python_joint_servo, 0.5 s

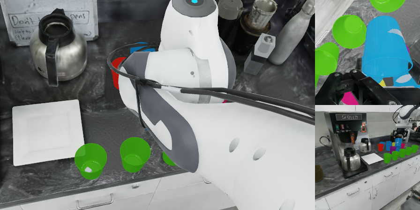R joints 3 2 -8 -121 -5 127 43, 565 -67 188, 7 -8 -99, 73 68 0, 73. Camera 178 164 854, 49 -26 -83, -24 -96 15
arm.servo_j([0.052, 0.033, -0.147, -2.108, -0.095, 2.218, 0.758])
arm.gripper.move(0.073)

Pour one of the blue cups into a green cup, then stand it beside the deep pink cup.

arm.servo_j([-0.015, -0.031, -0.197, -2.324, -0.683, 2.671, 1.103])
arm.gripper.move(0.034)
